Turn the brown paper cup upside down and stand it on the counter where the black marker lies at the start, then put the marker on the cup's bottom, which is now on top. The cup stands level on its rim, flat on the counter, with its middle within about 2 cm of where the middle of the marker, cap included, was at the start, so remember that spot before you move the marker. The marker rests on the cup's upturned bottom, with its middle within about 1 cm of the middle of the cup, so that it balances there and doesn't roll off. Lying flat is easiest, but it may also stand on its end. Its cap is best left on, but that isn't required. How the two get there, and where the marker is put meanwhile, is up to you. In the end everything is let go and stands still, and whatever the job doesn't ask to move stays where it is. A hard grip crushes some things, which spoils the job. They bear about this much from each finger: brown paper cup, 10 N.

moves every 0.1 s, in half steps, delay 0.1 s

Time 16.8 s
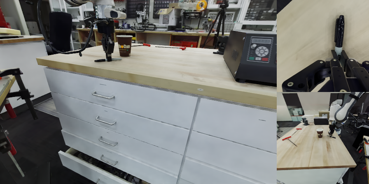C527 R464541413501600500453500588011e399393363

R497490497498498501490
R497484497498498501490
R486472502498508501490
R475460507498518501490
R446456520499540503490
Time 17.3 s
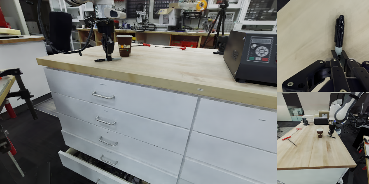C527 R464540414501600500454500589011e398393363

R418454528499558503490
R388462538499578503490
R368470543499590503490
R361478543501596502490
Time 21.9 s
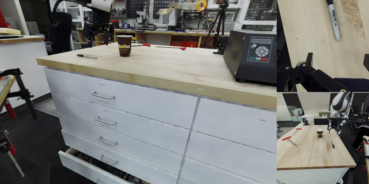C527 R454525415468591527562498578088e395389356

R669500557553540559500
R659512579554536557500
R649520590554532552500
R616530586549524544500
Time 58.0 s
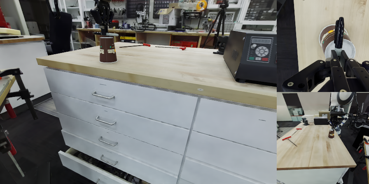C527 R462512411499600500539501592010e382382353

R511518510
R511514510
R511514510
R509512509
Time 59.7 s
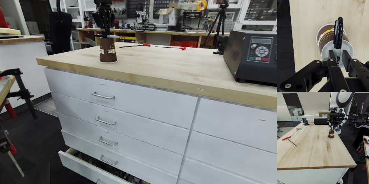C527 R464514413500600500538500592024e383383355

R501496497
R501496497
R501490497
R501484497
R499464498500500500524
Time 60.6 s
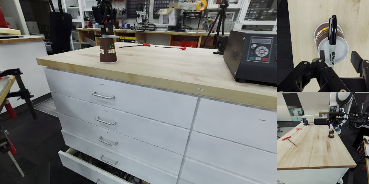C527 R465509414500600501538499592055e382382353

R491372484496500500529
R492394482496502500519
R492420482496504500510
R492452482495504498500
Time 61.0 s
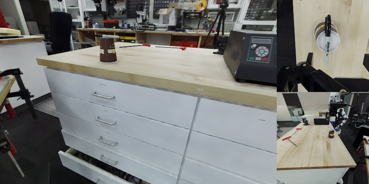C527 R465494415500600503537498593088e378379347

R494474481493504499500
R494486481493504499500
R493490484493504499500
R493490484493504499500
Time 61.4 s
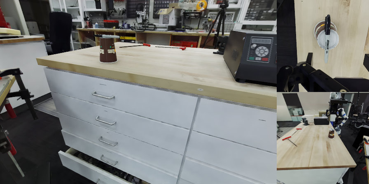C527 R465490415500600503537497593088e376379345

R493490484493504499500
R492488488
R494488492
R495492498
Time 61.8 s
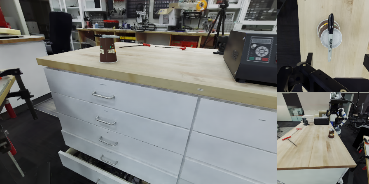C527 R464490413500600500538500592088e376378345

R496496500
hold
R498504501
R499504498
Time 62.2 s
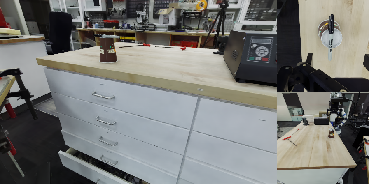C527 R464488413501600500539500592088e375378344

R499504498
R501504497
R501504497
hold
hold
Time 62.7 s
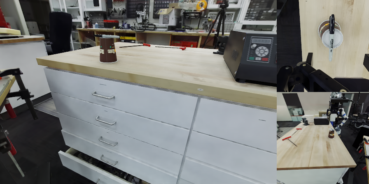C527 R464489412500600499539500592088e375378344

hold
hold
hold
hold
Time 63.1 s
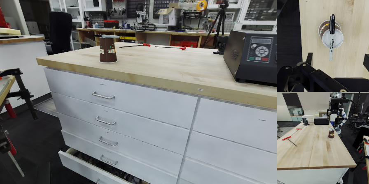C527 R464489412500600499539501592088e375378344

hold
hold
hold
hold
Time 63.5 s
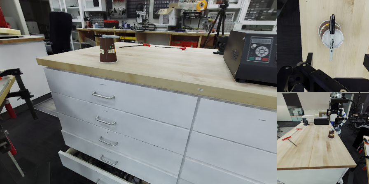C527 R464489412500600499539501592088e375378344

hold
hold
hold
hold
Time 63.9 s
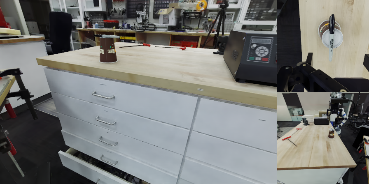C527 R464489412500600499539500592088e375378344

done
